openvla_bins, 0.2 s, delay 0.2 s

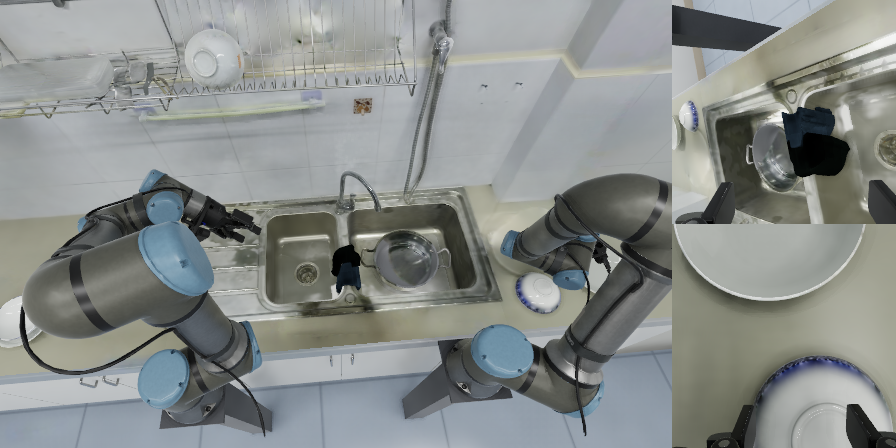R 748 162 1253, 29 49 82, 6 85 -53, 62. L -250 37 1109, 70 48 53, -69 28 67, 88. Camera 1266, -1 -53 -85

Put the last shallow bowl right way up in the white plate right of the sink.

109 125 140 131 153 182 180 128 128 128 128 128 128 255
